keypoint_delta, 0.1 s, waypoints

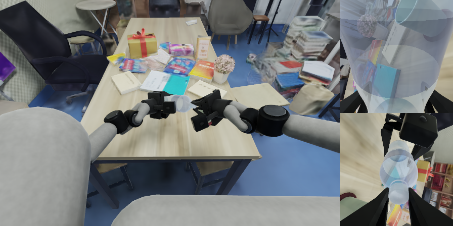R 90 406 437, -64 45 62, -31 -89 33, 25. L 2 474 529, 71 35 61, 7 83 -56, 60. Base. Camera 608, 0 71 70, 100 0 0

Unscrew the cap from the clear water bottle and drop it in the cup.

R501499500507488515496513486 L501499499498491508499507496 B500500500
